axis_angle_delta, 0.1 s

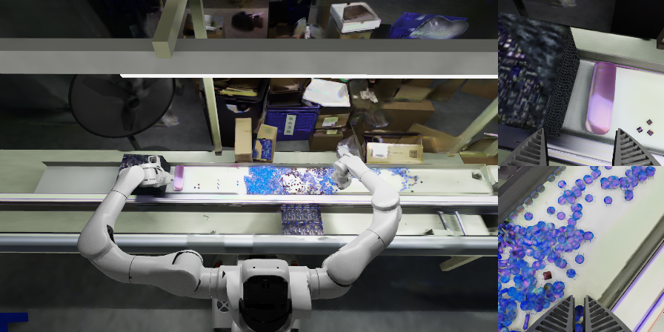R 598 -462 39, 18 -22 -96, -77 -64 0, 9. L 552 471 186, 46 10 -88, 20 -98 -1, 71. Camera -174 41 1381, 56 0 -83, 0 -100 0

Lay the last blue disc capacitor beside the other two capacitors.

right position: 0.2 3.2 1.7; rotation: -0.10 -0.17 0.98 3.8; gripper: 0.6
left position: 0.0 0.0 0.0; gripper: 7.2
